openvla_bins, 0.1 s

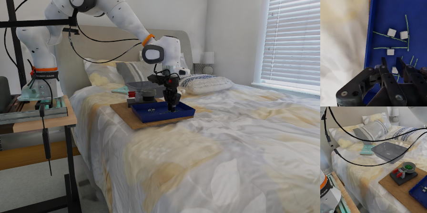R 57 11 1049, 2 96 28, -47 -24 85, 25. Camera 344, 0 -97 -25

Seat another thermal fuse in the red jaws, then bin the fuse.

128 126 127 129 157 137 71
